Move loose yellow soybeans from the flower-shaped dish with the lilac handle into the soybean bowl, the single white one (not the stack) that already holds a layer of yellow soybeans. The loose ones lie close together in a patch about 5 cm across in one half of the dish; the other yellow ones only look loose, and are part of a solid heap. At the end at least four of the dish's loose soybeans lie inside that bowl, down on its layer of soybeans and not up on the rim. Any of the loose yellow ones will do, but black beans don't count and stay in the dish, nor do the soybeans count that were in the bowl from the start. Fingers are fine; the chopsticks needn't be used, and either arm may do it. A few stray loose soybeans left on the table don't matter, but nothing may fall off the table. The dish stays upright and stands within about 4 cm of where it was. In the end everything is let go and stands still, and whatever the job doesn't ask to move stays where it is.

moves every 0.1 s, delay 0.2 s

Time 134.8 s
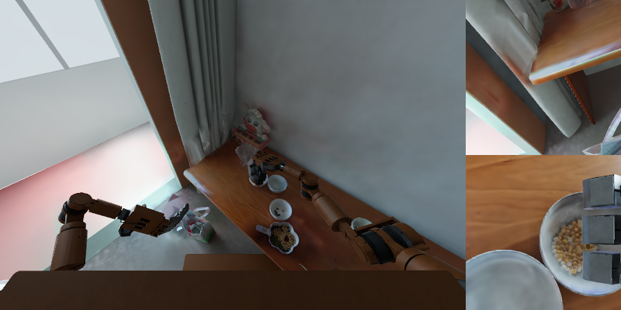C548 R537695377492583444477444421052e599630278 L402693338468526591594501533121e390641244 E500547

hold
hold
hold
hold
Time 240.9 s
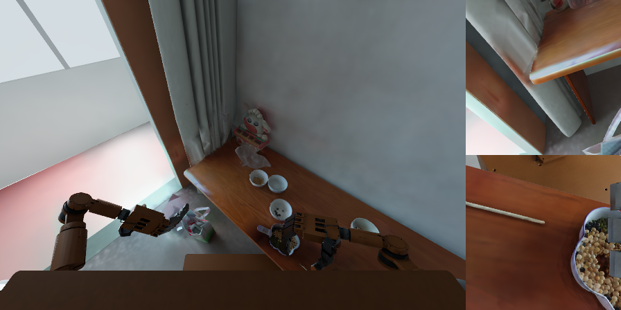C548 R579694282513576437521436426081e645628216 L402693338468526591594501533121e390641244 E500547

R501501498
R501502499
R500503500
R500503500
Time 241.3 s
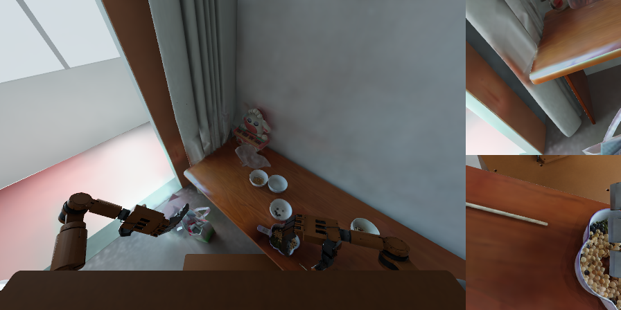C548 R579695281513576437521435427081e644628215 L402693338468526591594501533121e390641244 E500547

R500502500
R501503500
hold
R500501500
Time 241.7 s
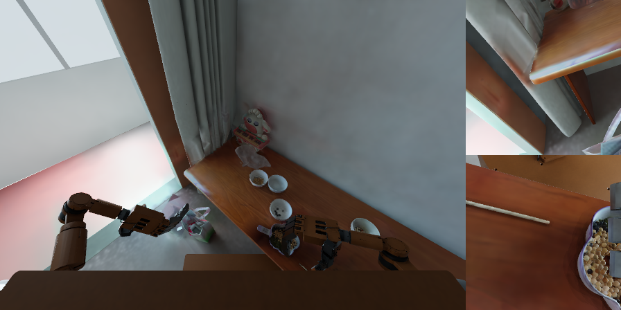C548 R579696281513576437521435427081e644628215 L402693338468526591594501533121e390641244 E500547

R500502500
R500503500
R500502500
R500502500
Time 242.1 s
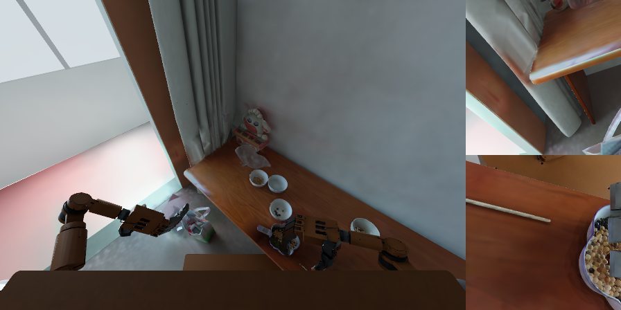C548 R579697281513576437521435427081e644628215 L402693338468526591594501533121e390641244 E500547

hold
hold
hold
hold
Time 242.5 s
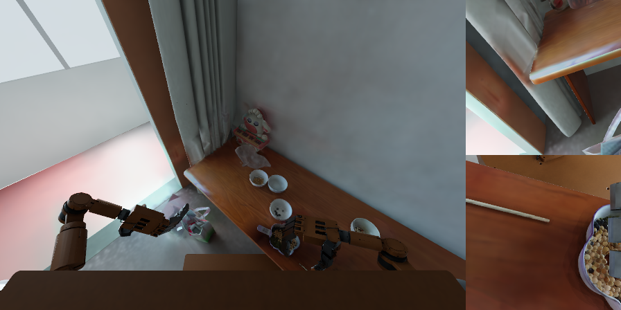C548 R579697281513576437521436426081e643628216 L402693338468526591594501533121e390641244 E500547

R499500500
R498499501
R497499501
R497500502
R496500502
R496500502
R496501502
R496501502
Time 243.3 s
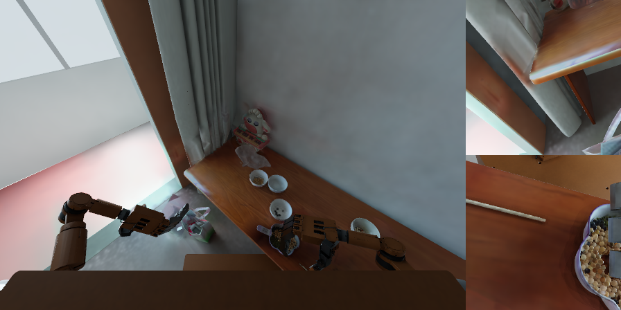C548 R577697282513577437521436426081e643629216 L402693338468526591594501533121e390641244 E500547

R496501502
R497501502
R497500502
R497500501
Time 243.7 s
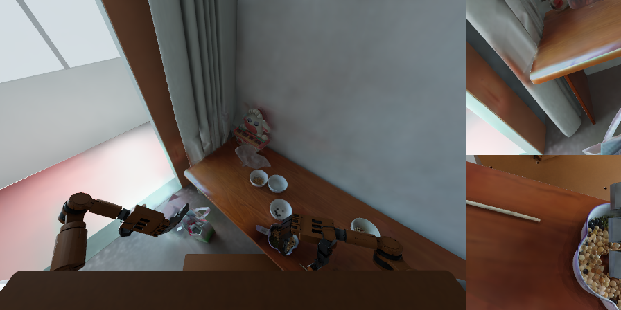C548 R576697283513577437521436426081e642629217 L402693338468526591594501533121e390641244 E500547

R498501501
hold
R500495500
R500490500
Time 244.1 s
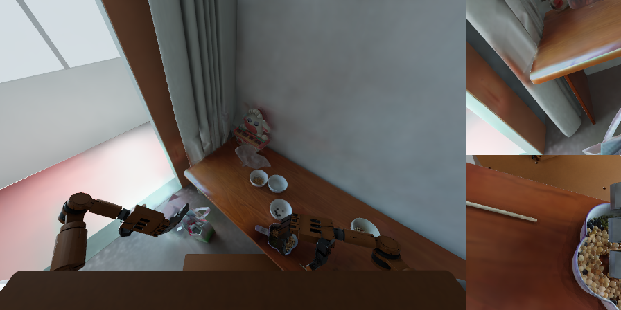C548 R575698283512576437521436427081e642630217 L402693338468526591594501533121e390641244 E500547

R498486501
R497484502
R498493503505500496500
R500503503510500492500
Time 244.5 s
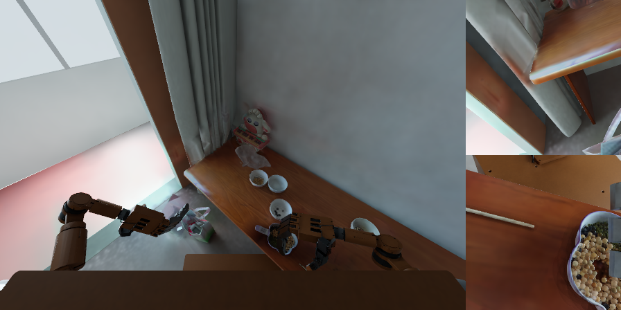C548 R574693283513576437522436427081e643629216 L402693338468526591594501533121e390641244 E500547

R501506502511499491500
R501506502511499492500
R501504502507500495500
R500503500505500496500
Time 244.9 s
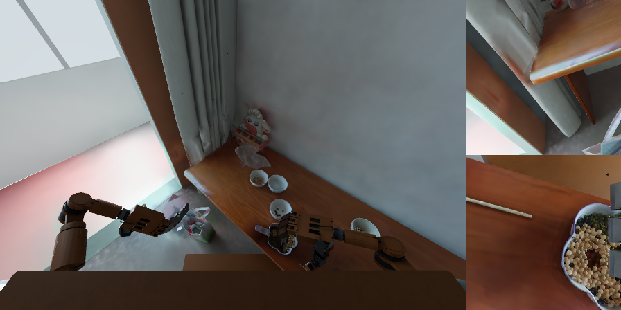C548 R574694284523583450516446418081e644627212 L402693338468526591594501533121e390641244 E500547

R500503501507500495500
R500504501508500494500
R500504501507500495500
R500503501506500496500
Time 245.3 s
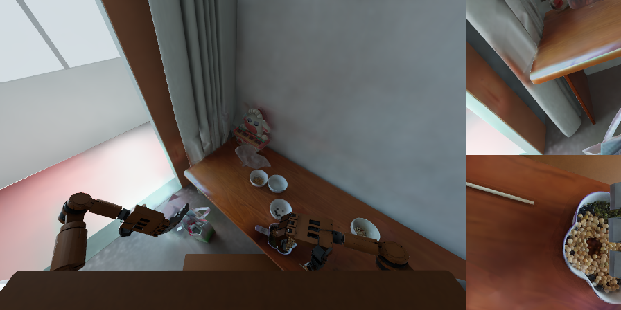C548 R574696285529586458512453413081e644625208 L402693338468526591594501533121e390641244 E500547

R501502501505500496500
R501502501505500496500
R500502501503500497500
R499502500
